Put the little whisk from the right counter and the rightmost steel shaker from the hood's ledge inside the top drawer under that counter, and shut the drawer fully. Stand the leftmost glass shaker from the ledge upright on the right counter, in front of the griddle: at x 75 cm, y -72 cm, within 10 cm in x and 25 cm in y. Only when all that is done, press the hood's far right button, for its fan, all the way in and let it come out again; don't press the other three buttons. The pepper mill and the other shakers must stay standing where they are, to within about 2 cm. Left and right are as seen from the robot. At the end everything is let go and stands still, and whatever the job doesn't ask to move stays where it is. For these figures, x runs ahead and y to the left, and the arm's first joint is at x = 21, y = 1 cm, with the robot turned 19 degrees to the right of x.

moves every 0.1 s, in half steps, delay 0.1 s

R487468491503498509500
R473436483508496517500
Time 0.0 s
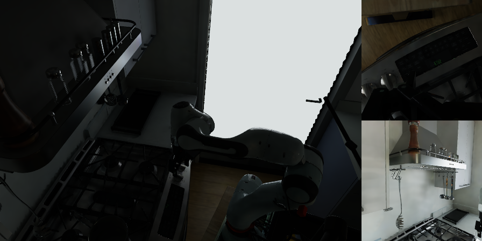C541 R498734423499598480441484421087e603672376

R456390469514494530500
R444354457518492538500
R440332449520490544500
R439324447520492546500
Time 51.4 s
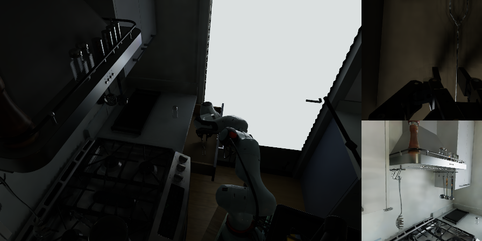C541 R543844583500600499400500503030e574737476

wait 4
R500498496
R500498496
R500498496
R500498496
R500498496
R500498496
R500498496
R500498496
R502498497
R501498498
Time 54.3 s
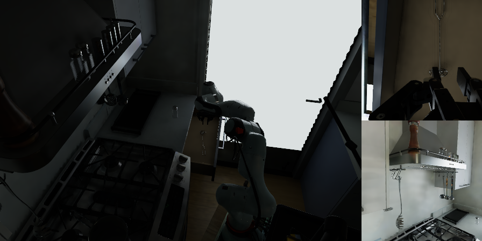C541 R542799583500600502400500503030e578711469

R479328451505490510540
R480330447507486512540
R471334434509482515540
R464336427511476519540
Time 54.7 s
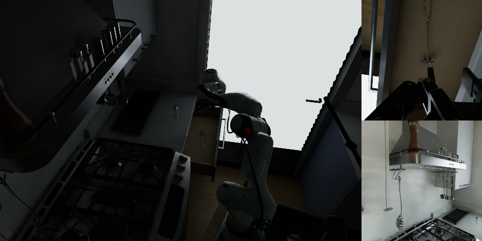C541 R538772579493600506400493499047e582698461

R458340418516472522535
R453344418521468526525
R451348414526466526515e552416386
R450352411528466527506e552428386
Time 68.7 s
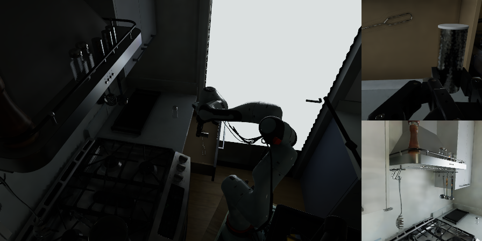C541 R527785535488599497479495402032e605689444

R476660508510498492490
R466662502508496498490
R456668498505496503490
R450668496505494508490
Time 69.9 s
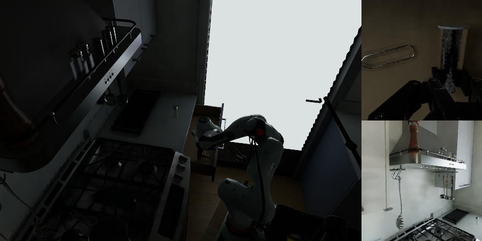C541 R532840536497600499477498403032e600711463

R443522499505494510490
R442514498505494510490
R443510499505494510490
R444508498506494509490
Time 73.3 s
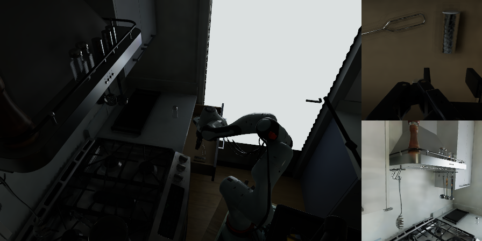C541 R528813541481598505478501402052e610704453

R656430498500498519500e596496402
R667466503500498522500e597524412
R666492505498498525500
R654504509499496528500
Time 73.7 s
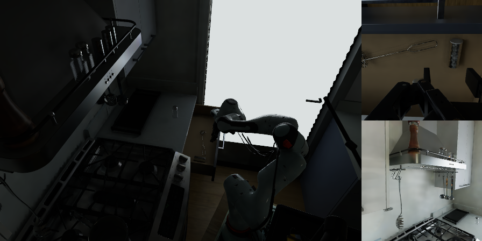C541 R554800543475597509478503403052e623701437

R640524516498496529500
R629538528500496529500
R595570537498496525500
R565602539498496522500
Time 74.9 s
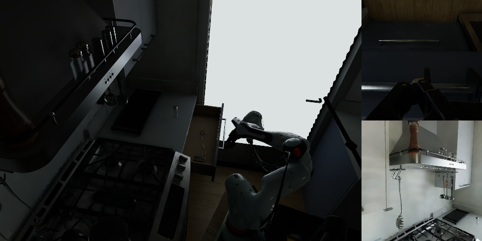C541 R578824551457590508481500402052e636726437

R500500500500500500500
R500500500
R506498499
R504500498
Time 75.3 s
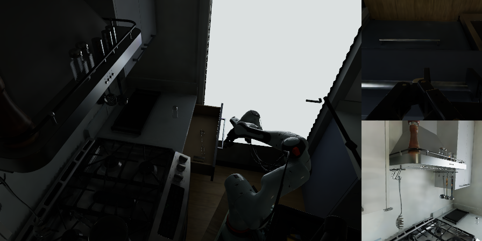C541 R577824552458591508481500402052e635726438

R498502496
R492502497
R491504496
R492502497
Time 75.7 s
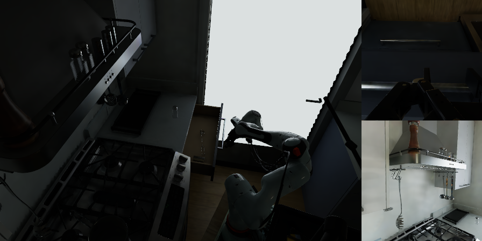C541 R578824552458590508481500402052e636726438

R496502500
hold
hold
hold
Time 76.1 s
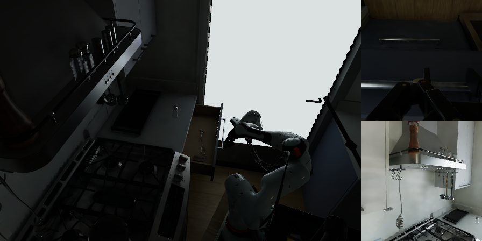C541 R577824551457590508482500402052e636726438

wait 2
R502504501
R503504502
R503502502
R503502502
R502500504
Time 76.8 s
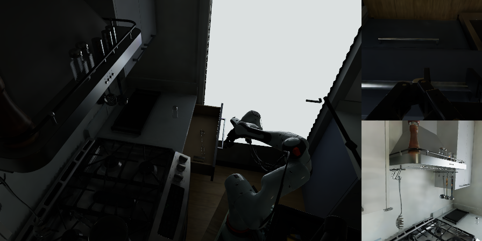C541 R576824551457590508482500402052e635726438

hold
hold
hold
hold
hold
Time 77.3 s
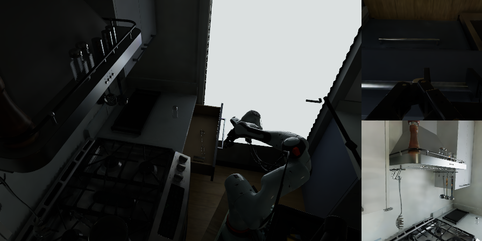C541 R576824552457590508482500402052e635726438

hold
R494506501499502497500
R489514502499506497500
R481514507499506497500
R475510510499506497500
R468504513501506498500
R461498516501506498500
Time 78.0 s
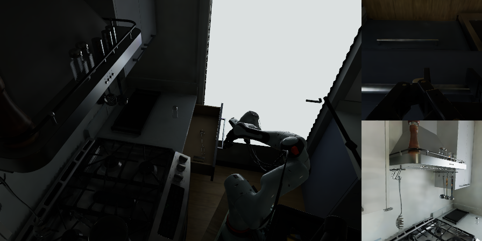C541 R575826552458590507481499402052e634726440

R435494520
R413494525
R382492531
R362492537
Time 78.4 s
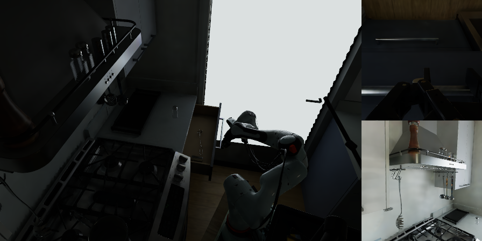C541 R570827553458591506481498402052e632726443

R349492539504504500500
R345492541504504500500
R348492540504504500500
R355492540504504500500
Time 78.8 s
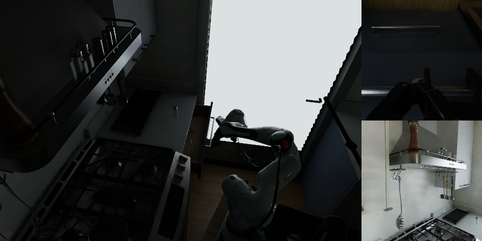C541 R548827557459591506481497402052e623727453

R361492539504504500500
R365492539506504502500
R381492537506504502500
R392494535506506502500
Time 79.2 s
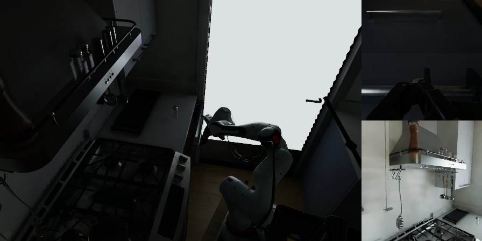C541 R532827561460591505482498402052e614727460

R411494531505506503500
R427496529505506503500e468530524
R446498525505506503500
R460500522504506505500
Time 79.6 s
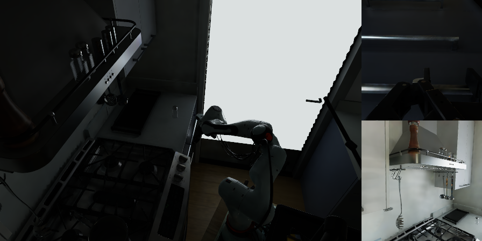C541 R520826563461592506482499402052e607728465

R466500519503506507500
R469500518503506507500
R468500517501506506500
R461498516501506506500
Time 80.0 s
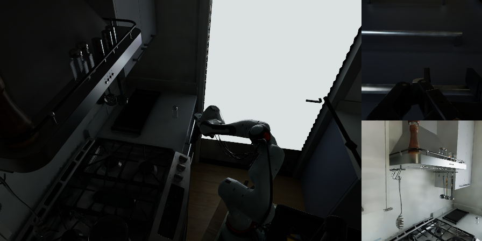C541 R517826565461592507482499402052e605729466

R464498512501506506500
R466496512501504506500
R472496510502504504500
R476496508502504504500
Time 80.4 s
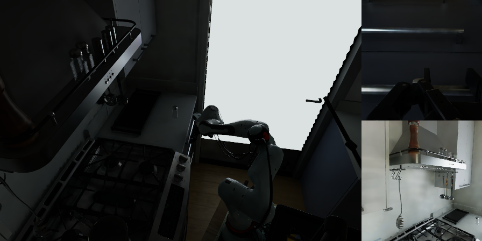C541 R515826565461592507481499402052e603730467

R477496509504504505500
R477496509504504505500
R477496506503504507500
R477494506501504506500
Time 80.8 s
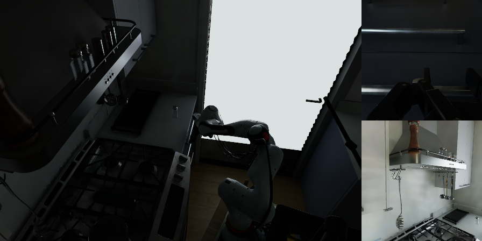C541 R515827566461592507480500402052e603730467

R478492505501502506500
R478492505501502506500
R479492503501502506500
R499468490501502506500
R521444475501502506500
R541414455502502508500
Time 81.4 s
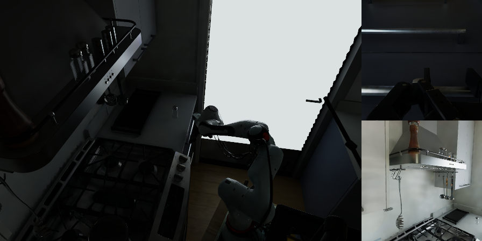C541 R515827566461592508480500402052e604730466

R556388436502500508500
R547368412502500508460
R543364389500498507460
R515364369499498509460
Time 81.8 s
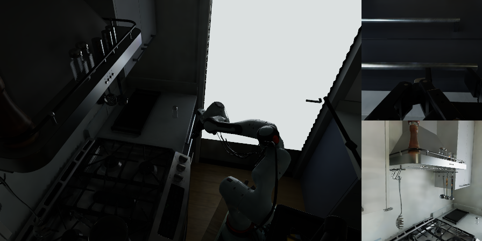C541 R519810563454588511479501402044e613726460

R493366360498498511462
R476368356497500512472
R468370358499500513482
R466374361500502514492
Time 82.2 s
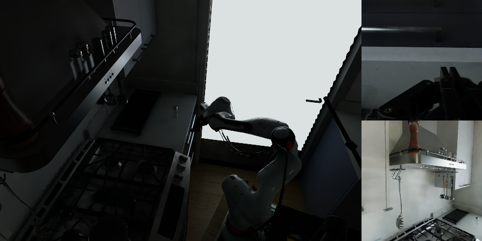C541 R515786549445583512480501402004e623717449

R465376366500502514500
R467378367499502516500
R467380370499502516500
R465382373501502517500
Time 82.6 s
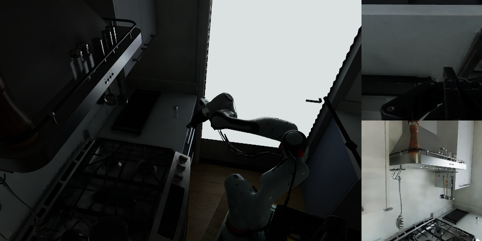C541 R507763534437576514480501402000e629711438

R462382374501502517500
R460382374500502519500
R457382375500500522500
R456382376499500523500
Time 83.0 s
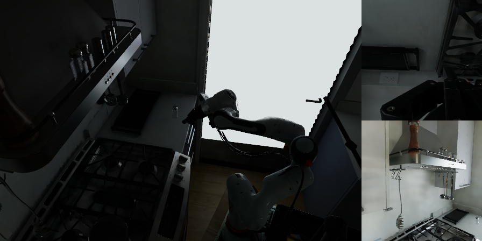C541 R500740519429569516479502402000e633707429

R456382376499500523500
R455382378499500523500
R456384379500500522500
R455386381499498521500
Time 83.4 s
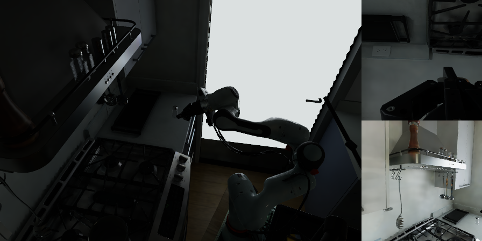C541 R492717505421559518479502402000e635707424

R454388383499498521500
R453390384499500521500e499476464
R452390386500500519500e496468466
R448394388498500518500
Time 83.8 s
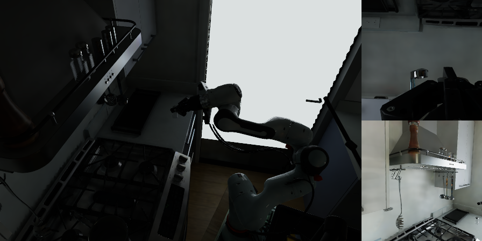C541 R485693489414547519479501402000e636706421

R447398394499500516500
R442398398500502514500
R434398403500502514500
R429396407500502512500
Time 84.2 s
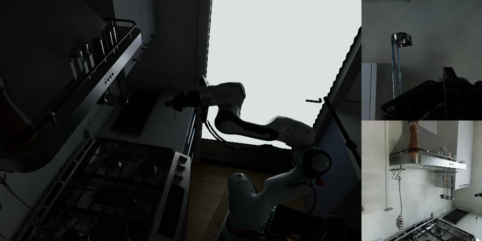C541 R479671473408534519480501402000e635703419

R426392412500502512500
R421390416500504512500
R420388418501504513500
R416390420501504513500
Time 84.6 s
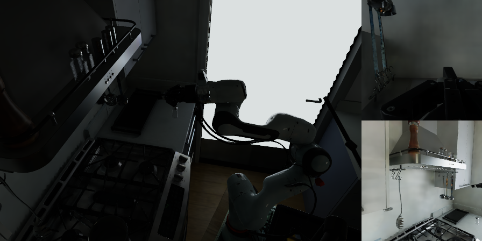C541 R473649457404522518481500402000e630695418

R415390421500504512500
R411390424500504512500e419406445
R410388425500506512500e412406441
R411396435501508510500
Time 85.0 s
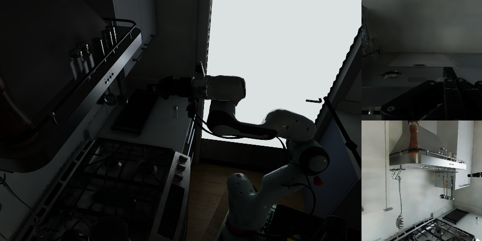C541 R466626442402509517483500401000e623686414

R411406445502510508500
R416422460500510507500
R420434470498510506500
R433468493499510502500
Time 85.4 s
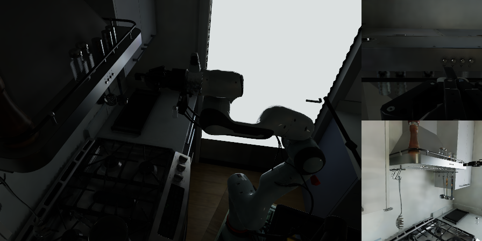C541 R459607428401499516484500401000e614677409

R445498512498510496500
R454522527497510493500
R461532532495510492500
R464536529495508492500
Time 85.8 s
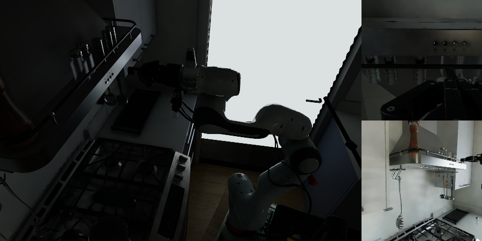C541 R456600425402496517483501401000e609673406

R466538528497508491500
R469534523497506493500
R477526514499504494500
R490514505
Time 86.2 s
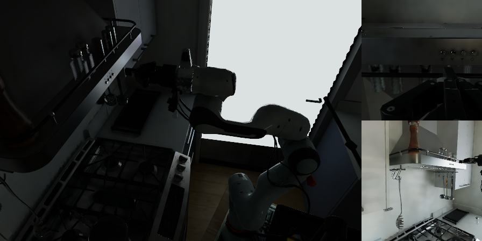C541 R452604428402499520480500402000e607672405

R498504499
R506498494
R508498495
R507498497
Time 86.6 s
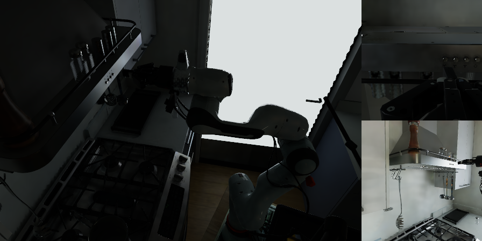C541 R451605429402500521479500402000e606671404

R508500498
R506500499
R504502498
R501504498
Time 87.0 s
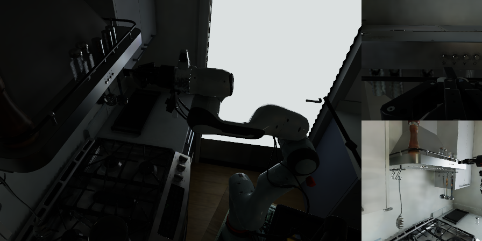C541 R451604429402500521479500402000e606672404

R501506498
R501506498
R488508500
R477510502
R466510504
R458508506
